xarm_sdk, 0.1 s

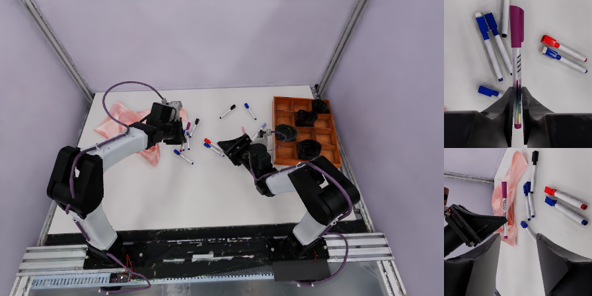R 358 -71 114, 85 47 -23, -4 -38 -92, 45. L 413 94 90, 58 -33 -74, -23 -94 24, 9. Camera -126 -48 864, 54 -2 -84, -4 -100 0
right.set_servo_cartesian([357.9, -70.6, 114.3, -103.8, -18.0, -56.9])
right.set_gripper_position(442)
left.set_servo_cartesian([413.0, 93.7, 89.6, 161.9, -38.4, -2.2])
left.set_gripper_position(91)

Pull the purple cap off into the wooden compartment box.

right.set_servo_cartesian([382.6, -54.4, 138.9, -97.4, -16.5, -59.7])
right.set_gripper_position(432)
left.set_servo_cartesian([393.7, 56.8, 122.8, 153.1, -42.3, -2.9])
left.set_gripper_position(0)
